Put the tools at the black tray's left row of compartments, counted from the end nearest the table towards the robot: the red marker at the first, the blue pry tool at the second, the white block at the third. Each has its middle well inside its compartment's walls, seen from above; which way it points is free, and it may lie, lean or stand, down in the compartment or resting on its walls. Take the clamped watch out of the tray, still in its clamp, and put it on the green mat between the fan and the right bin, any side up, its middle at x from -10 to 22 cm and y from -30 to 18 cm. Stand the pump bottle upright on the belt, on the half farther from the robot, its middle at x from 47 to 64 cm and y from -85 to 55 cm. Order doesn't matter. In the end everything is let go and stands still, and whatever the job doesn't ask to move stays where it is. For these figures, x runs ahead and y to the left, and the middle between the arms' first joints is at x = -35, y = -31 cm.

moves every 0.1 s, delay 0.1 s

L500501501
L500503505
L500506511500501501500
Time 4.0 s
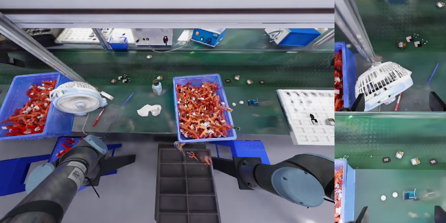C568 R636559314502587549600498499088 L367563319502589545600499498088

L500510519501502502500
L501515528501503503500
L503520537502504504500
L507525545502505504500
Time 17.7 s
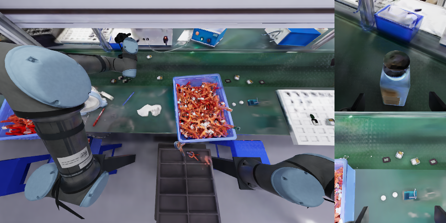C568 R636559314502587549600498499088 L417636427458566563583499556088

L494518427499487497500
L491524398499483497500
L485527373500480497500
L487521395500483498500
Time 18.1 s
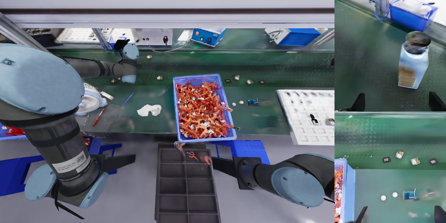C568 R636559314502587549600498499088 L416640411454567558577497564088

L482521381501482498500
L477519370502481499500
L480515395502485500500
L475514384503484501500
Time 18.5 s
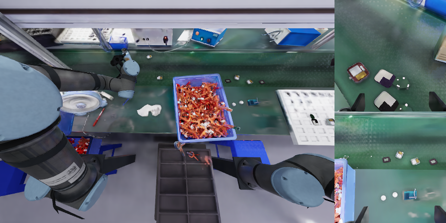C568 R636559314502587549600498499088 L412645387448568552568496574088

L471512381504484502500
L469511378504484502500
L469508387504486502500
L475506411504489502500
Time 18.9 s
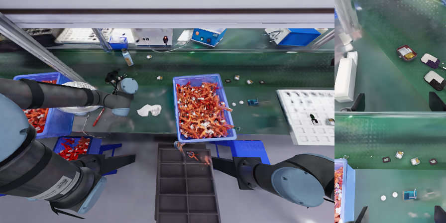C568 R636559314502587549600498499088 L405649355440566545556494583088

L482503440503493502500
L489502465502496501500
L494501482
L497500491
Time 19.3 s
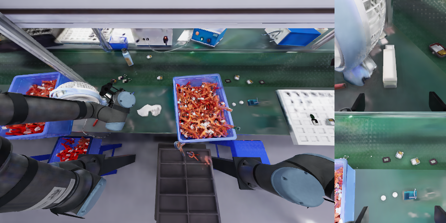C568 R636559314502587549600498499088 L401650338436564542550493586088

L499500496
L500500498
hold
hold
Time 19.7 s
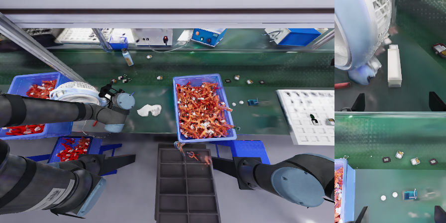C568 R636559314502587549600498499088 L400650336435564542549492587088

hold
hold
L496504503500500500460
L492507506500499500460
L492508506500499500460
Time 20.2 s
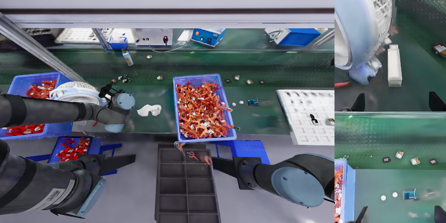C568 R636559314502587549600498499088 L400650336435564542549492587088

L489511508
L488512509500500500460
L490510508500500500471
L488511509500500500485
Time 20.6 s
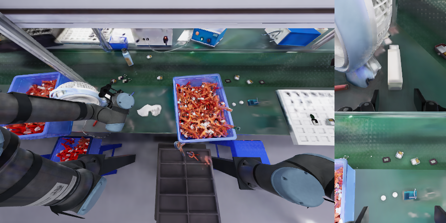C568 R636559314502587549600498499088 L398652338435564542549492587050

L487512509500500500489
L489510508499500500493
L488512509
L487513509
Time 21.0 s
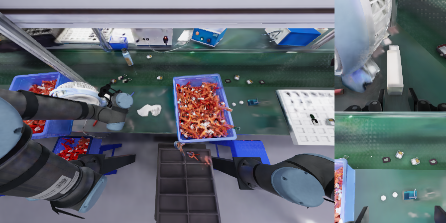C568 R636559314502587549600498499088 L395654339435564542549492587037

L489511508
L487513508500500500494
L487513509500500500494
L488512508500499500494
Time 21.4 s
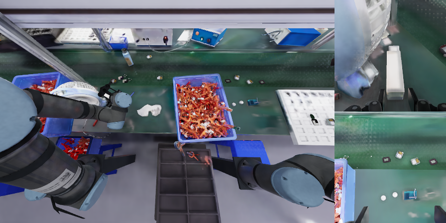C568 R636559314502587549600498499088 L392657341435564542549493587037

L491509506500499500463
L494506504500500500466
L497503503500500500469
L498502502500500500469
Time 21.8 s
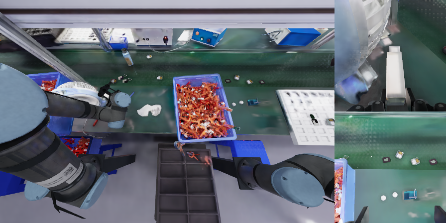C568 R636559314502587549600498499088 L390659343435564541548493587028

L499501501500500500474
L499501501500500500474
L499500501500500500474
L499499501
L504493501
L510488502
L522476502499508499490
